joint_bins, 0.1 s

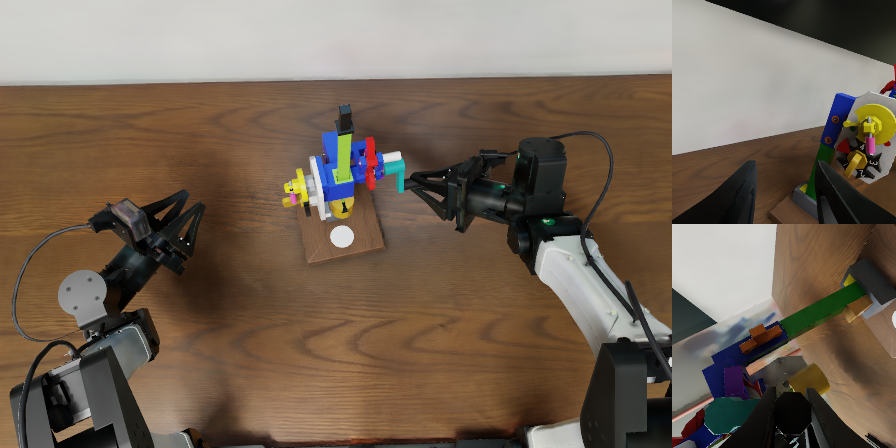R joints 2 94 58 1 -54 83, 411 -98 207, 45 82 -35, -49 -10 -87, 16. L joints 23 92 26 80 62 -24, 367 245 244, 77 -63 11, -64 -75 19, 32. Camera 50 42 932, 38 -1 -93, -3 -100 0

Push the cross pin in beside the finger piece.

128 125 128 124 128 128 0 128 128 128 128 128 128 93
